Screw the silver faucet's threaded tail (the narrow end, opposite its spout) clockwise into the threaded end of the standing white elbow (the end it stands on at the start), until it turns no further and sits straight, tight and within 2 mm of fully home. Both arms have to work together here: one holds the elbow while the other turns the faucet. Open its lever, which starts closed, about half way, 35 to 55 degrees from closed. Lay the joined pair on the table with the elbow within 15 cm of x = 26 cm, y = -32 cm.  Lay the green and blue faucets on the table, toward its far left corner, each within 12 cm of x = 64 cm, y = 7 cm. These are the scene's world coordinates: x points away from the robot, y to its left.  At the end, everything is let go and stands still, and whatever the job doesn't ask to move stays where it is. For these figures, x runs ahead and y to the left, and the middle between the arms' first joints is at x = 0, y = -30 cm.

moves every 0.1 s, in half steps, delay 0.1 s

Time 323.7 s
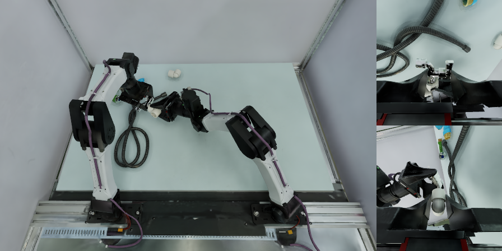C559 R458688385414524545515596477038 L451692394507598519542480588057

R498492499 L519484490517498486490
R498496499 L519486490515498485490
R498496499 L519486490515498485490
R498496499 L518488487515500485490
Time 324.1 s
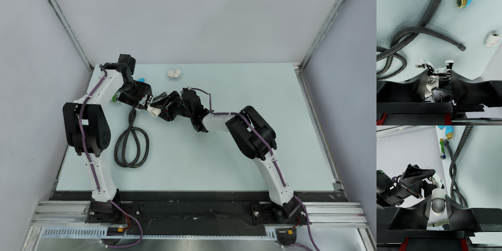C559 R458688385414523545514597479038 L450690394510596527539471587057

L518488487515500485490
L518488487515500485490
L518488487515500485490
L519490485518500485490
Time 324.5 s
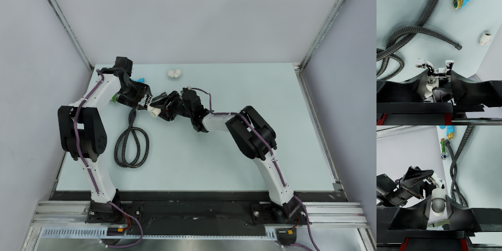C559 R458687385413522545514597479038 L450690394513593534536463586057

L519490485521500482490
L519488485528498479490
L518486487534496475490
L518486487538496473490
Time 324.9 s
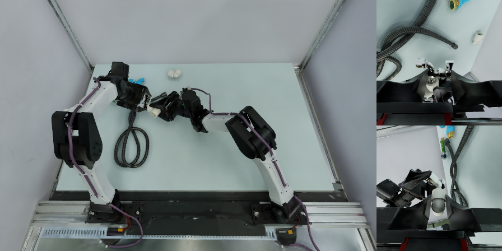C559 R458687385413522545514597479038 L450689394517588545531452582057

R503498504 L521486491540498472490
R505498507 L522486494541498470490
R505498507 L521486495543498471490
R504498509 L519486494544498469490
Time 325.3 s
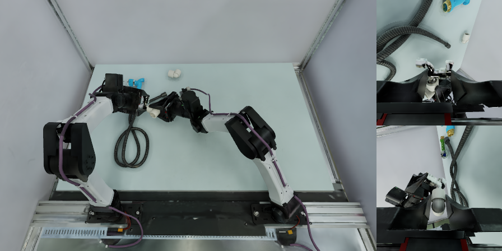C559 R457687384413522544514597479038 L449688393522576561520435573057

R503498506 L516486495545498472490
R503498506 L516486495547500473490
R503496506 L515484494548498474490
R503496506 L512484495548498474490
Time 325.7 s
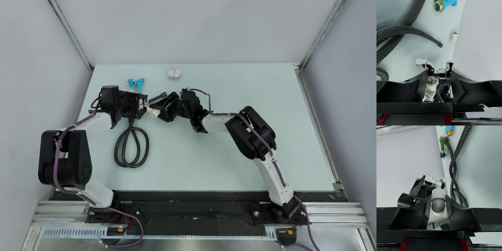C559 R457688384413523544515597479038 L449688393527560575508420560057

R500494504 L510482494548498474490
R499492502 L508482493549496477490
R497492501 L507482492550496475490
R499494502 L506484494546496478490
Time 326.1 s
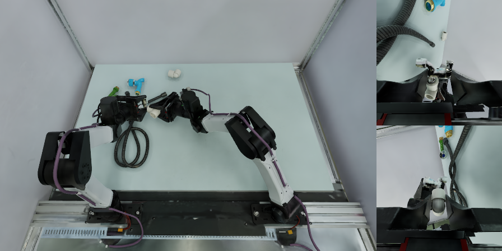C559 R457688384414523545515597478038 L448687393529541587496410543057

R498494499 L505484491543496480490
R497492496 L503484490539496483490
R496490495 L502482488538496484490
R496490495 L501484485535496485490
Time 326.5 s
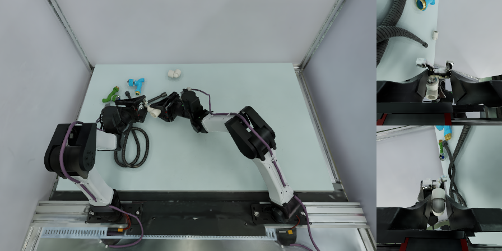C559 R458689385415524546515597479038 L448687393529523593487405528057

R497490496 L500484484533494486490
R496486495497498505490 L500500500500500500490
R497482496493498508490 L500500500500500500490
R496482495493498508490
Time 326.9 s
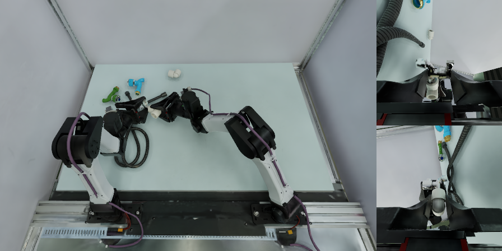C559 R458690386415524547517597481038 L448688393530515594482404521057

R496484495497498505490 L498502495
R496484495 L498502495
R496484495 L498502495
R496486495 L498502495502498501523
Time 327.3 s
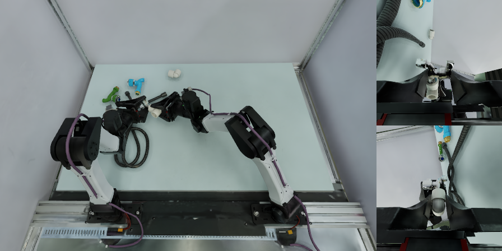C559 R458689386415524547516597479038 L449687394530516594483404522057

R496486495 L497502494502498501523
R496486495 L497502494502498501522
R501500498506498494490 L495500497
R500502500509500491490 L495502497
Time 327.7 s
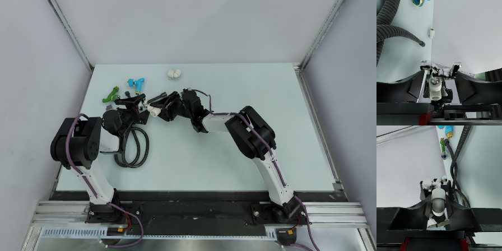C559 R458687385413521545510596475038 L449687393531516594483404522080

R502504501511500492490 L495502497
R502504501509500491490 L495502497
R501502503508500493490 L485500481
R501502503506502494490 L476496464
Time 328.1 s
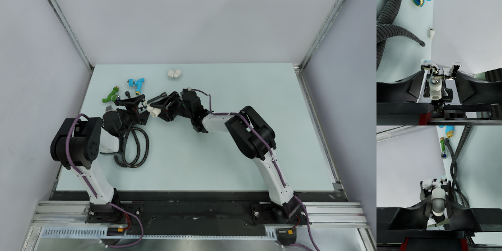C559 R458688385413521544512597477038 L449688393531516594483404522080

L470490450
R502500505 L463486443500504500500
R503500506 L456480467501516498489
R505500507 L454472493504528497489
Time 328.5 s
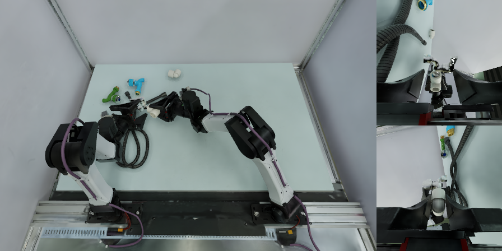C559 R457688384413522544514597480038 L444687386529516594482404522078

R505500507 L455464519505538498481
R504510502 L465454531510544499488
R503520499 L484464525509538500492
R504524497494498499490 L505484521504530500489
